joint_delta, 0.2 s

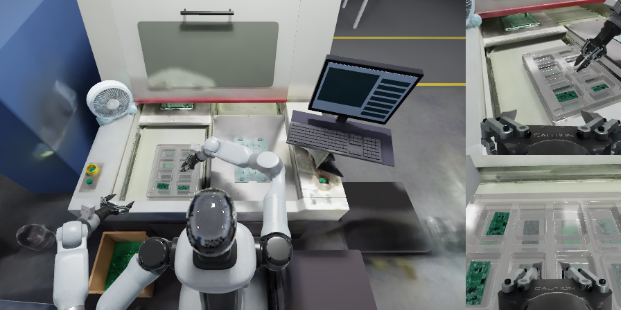R joints -150 -85 100 59 71 -20 -38, 544 237 3, -1 67 -75, 100 0 -1, 27. L joints 138 -50 -112 -122 -58 29 44, 297 457 148, 76 -28 -59, -36 -93 -3, 101. Camera -192 -49 1239, 56 -1 -83, 0 -100 1

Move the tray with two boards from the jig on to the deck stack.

R509504504507503492498501
